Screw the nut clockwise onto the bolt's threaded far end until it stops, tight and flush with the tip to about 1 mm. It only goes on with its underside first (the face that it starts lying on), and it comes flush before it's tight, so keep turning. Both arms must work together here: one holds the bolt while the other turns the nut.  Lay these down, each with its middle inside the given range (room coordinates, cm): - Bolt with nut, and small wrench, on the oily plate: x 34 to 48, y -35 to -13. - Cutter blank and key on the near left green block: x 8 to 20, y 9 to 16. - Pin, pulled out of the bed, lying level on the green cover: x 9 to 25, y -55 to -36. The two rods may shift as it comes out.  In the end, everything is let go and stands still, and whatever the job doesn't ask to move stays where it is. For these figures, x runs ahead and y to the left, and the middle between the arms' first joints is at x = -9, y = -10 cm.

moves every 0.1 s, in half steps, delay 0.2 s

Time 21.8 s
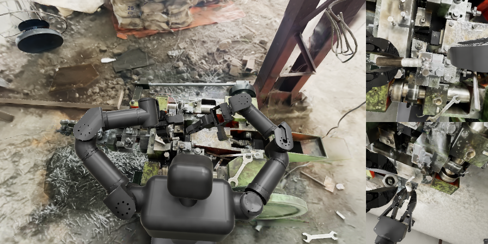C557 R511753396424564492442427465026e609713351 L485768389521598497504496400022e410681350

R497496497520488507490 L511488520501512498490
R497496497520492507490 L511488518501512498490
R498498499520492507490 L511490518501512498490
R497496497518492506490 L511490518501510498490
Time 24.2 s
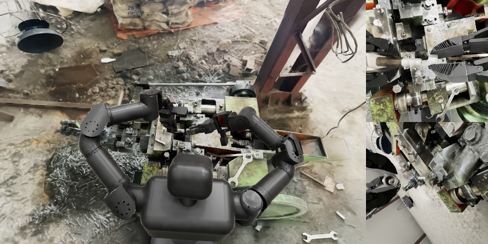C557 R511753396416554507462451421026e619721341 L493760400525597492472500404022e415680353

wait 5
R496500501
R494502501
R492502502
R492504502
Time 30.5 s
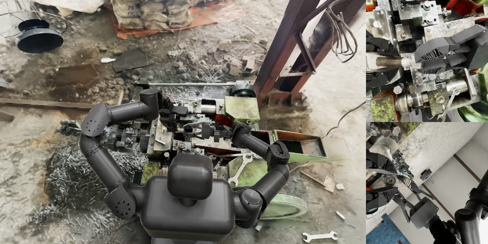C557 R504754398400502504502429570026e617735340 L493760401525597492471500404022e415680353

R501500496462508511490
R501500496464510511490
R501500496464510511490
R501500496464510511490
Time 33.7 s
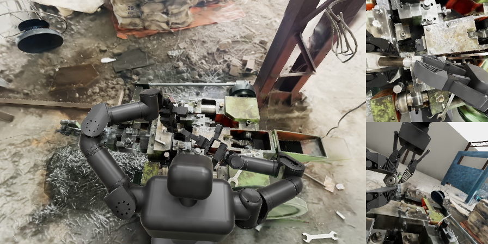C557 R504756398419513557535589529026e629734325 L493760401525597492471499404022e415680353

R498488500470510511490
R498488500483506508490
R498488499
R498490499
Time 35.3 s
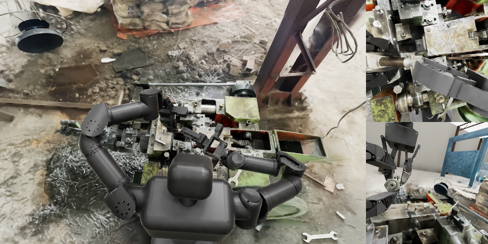C557 R503753397421519559528596506047e628734326 L493760401524597492471500404021e415680353

R502506501
R538476489
R573446478
R553450489539492474500
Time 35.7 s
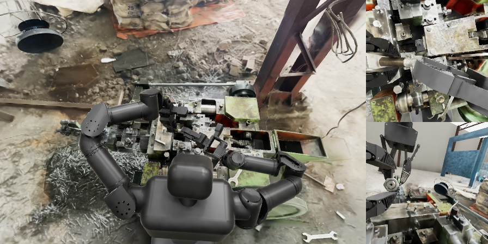C557 R505753397421520558528596505047e629733325 L492761401524597492471499404021e415680353

R514480497574482447500
R501506498580480438500
R505506503580482438500
R503504503580482439500
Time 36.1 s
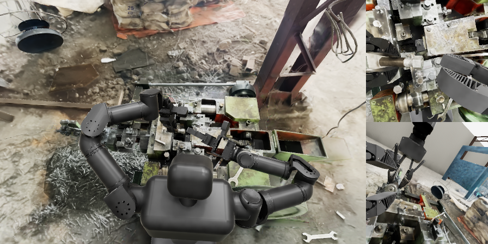C557 R512746395421519558548578540047e635725317 L492761401524597492471499404021e415680353

R503504503580480439500
R503504503580482438500
R503502503581482437500
R502500500580480439500
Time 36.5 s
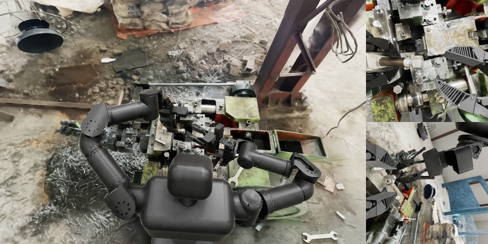C557 R512747395421519559561513578047e635723318 L493761401524597492471499404021e415680353

R500500498578478440500
R500502500580480439500
R500502498582480439500
R499504496543488465500
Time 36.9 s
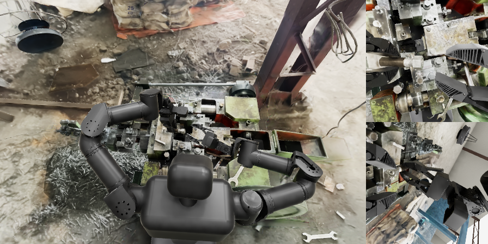C557 R513746395422519559538440570047e635720318 L493761401524597492471499404021e415680353

R499502496508498492500
hold
hold
hold
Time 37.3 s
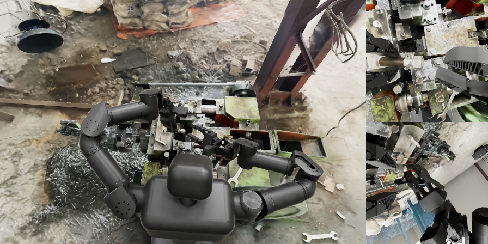C557 R513747395422520559519417553047e635719319 L493761401525597492471499404021e415680353

hold
R498508499498496499500e499498502
R494524493490488494500e498490507
R496546491481480488500e497482511
R504560485475474483500e496472515
R518564479473470480500e494464516
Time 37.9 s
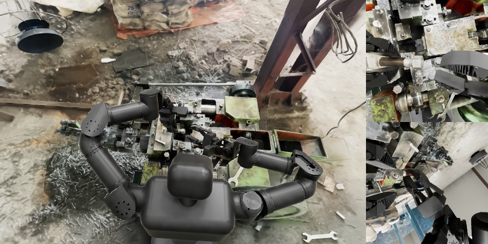C557 R512750393419525552513420558047e635717320 L493761401525597492471499404021e415680353

R536560479472466478500e493458514
R557550480474466476500e493452512
R576538484478470477500e494450508
R587522485484474477500e494452501
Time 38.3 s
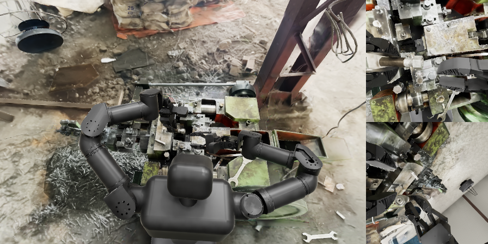C557 R516763386414545524485433573047e634710322 L493761401525597492471499404021e415680353

R586514491489478478500e496458499
R573504495492484483500e496466499
R547500499496492491500e498478499
R519500504e500492498
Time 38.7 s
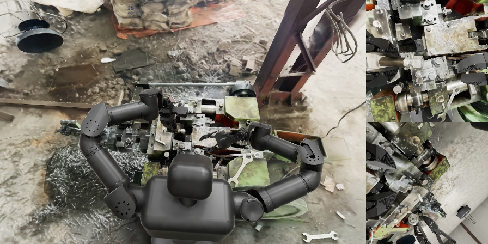C557 R532767382420560501462446575047e633702323 L493761401525597492471499404021e415680353

R504500501
hold
hold
hold
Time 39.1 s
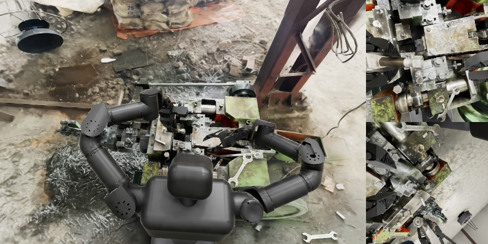C557 R536767382421562499458448575047e632700324 L493761401525597492471499404021e415680353

R505508497495498497500e496498507
R517534486486490491500e486498526
R535562473473478484500e469498551
R551580463465470475500e455504570
R565582464464466472500e445508577
R572574466466462471500e435516580
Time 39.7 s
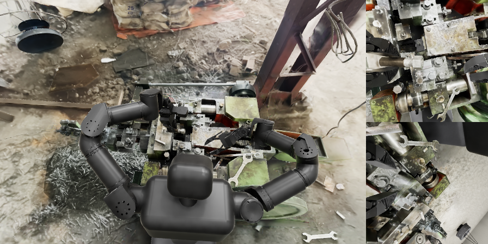C557 R540775377428567481445463575047e628699330 L493761401525597492471499404021e415680353

R574562474473460472500e432522574
R566548484480462476500e435526563
R552536494487470480500e448524548
R533522498493482487500e467516526
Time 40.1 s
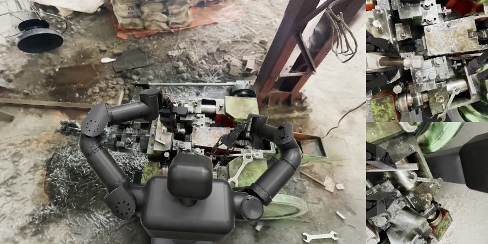C557 R554788370453571448421491560047e616702345 L493761401525597492471499404021e415680353

R515510501497494497500e486508512
R504504501
hold
hold
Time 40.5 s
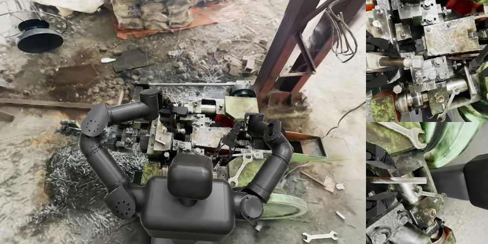C557 R560791369464571439414500551047e609705350 L493761401525597492471499404021e415680353

hold
hold
R496510493500500500488
R492518485500500500488
R491522480500500498491
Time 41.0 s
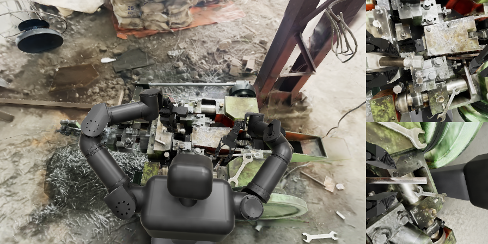C557 R560792369463571440414500551046e609705350 L493761401525597492471499404021e415680353

R489522480
R489520482
R491520482
R491522480
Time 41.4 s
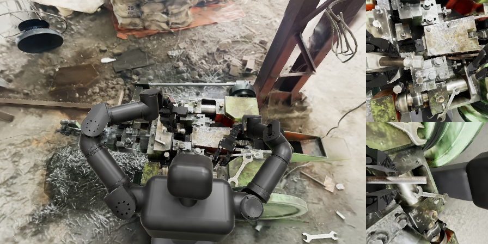C557 R558796366464571440415500552036e609705350 L493761401525597492471499404021e415680353

R491522480
R495512487498500500464
R499504494498500500464
R500500498500500500474
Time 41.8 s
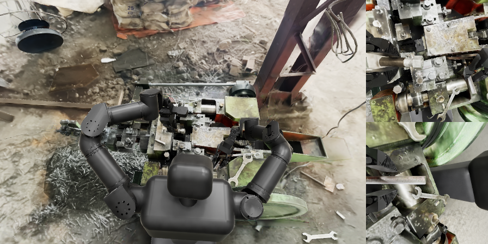C557 R556800363464571440415500552031e609706350 L493761401525597492471499404021e415680353

R500500500500500500484
R500500500500500500484
R500500500500500500484
R500492498
R499484496
R482452467
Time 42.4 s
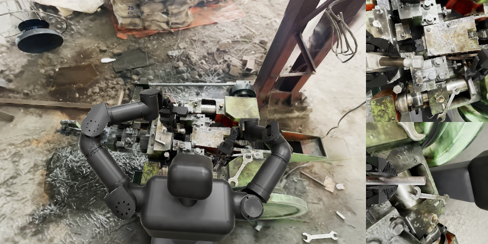C557 R556800363463571440415500552016e610706350 L493761401525597492471499404021e415680353

R464424443
R458412438504496501490
R466416444507496496490
R482436469520498489490
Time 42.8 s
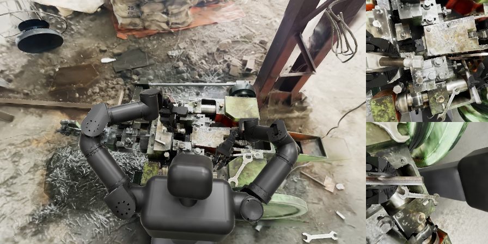C557 R552791355464572440415501553016e612696346 L493761401525597492471499404021e415680353

R491450488531500484490
R497456497535500481490
R498456499535498481490
R498456500535498481490
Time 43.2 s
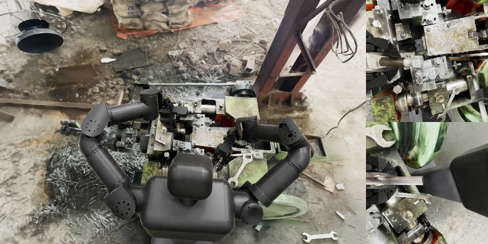C557 R549780350471583453415501553016e614678336 L493761401525597492471499404021e415680353

R500456498534498479490
R500456500534498479490
R500458500534498479490
R498472500520498489490
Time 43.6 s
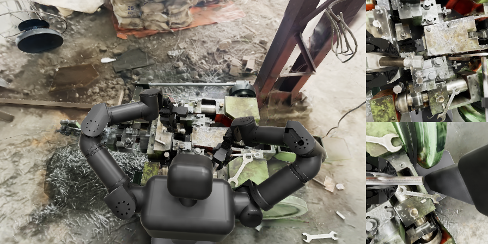C557 R549772351485595474415501553016e612664324 L493761401525597492471499404021e415680353

R498488499506496499490
hold
hold
hold
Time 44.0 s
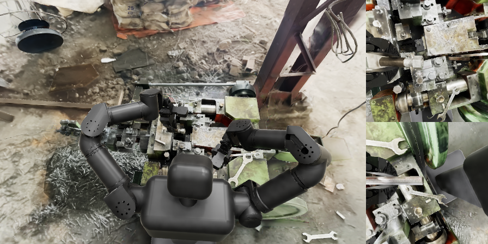C557 R549767350491598485414500552016e609657317 L493761401525597492471499404021e415680353

hold
R505502503502502500490e498496499
R517514504501504498490e493494498
R536528504501508496490e489490497
R554538503501510496490e484486494
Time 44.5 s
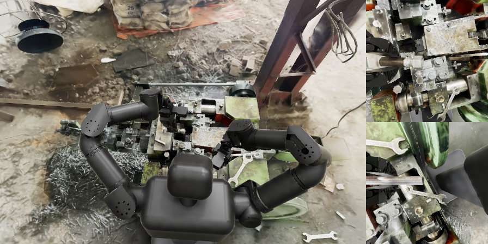C557 R550768351491599486415500552016e609657317 L493761401525597492471499404021e415680353

R572544501502514493490e481482490
R590544497504518493490e478478487
R600542490504520493490e477476483
R609534484504520491490e477476481
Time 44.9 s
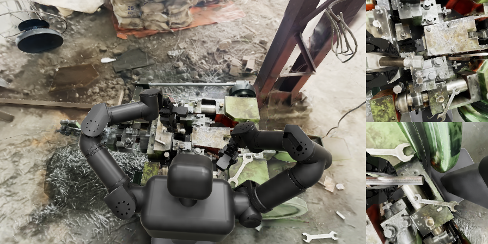C557 R562776352493599489419501559016e606654316 L493761401525597492471499404021e415680353

R612526477504522491490e476478479
R608516472506522492490e475476475
R601508467507520494490e475478475
R590502466507520494490e478480477
